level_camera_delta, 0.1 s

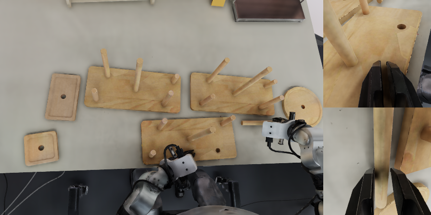R 503 685 151, 3 90 43, -3 -43 90, 17. L 206 682 44, 78 40 48, 48 9 -87, 5. Camera 704, 15 95 26, 99 -16 0

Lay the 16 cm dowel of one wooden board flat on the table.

R497502500499499500513 L499502499501500499501
